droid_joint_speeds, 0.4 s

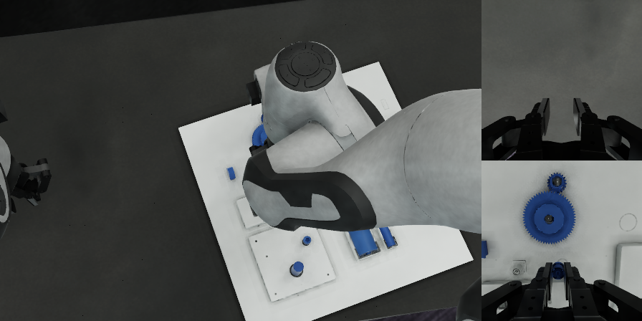R joints 7 15 9 -141 -8 155 -30, 463 -108 61, 1 -2 -100, 15 -99 2, 12. L joints 14 -10 -9 -148 -2 139 -48, 430 290 181, 0 0 -100, 18 -98 0, 26. Camera 157 26 1007, 31 -6 -95, -18 -98 0

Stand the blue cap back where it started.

[0.01, 0.07, -0.03, 0.00, -0.03, 0.08, 0.00, 1.00, 0.00, 0.00, 0.00, 0.00, 0.00, 0.00, 0.00, 0.69]
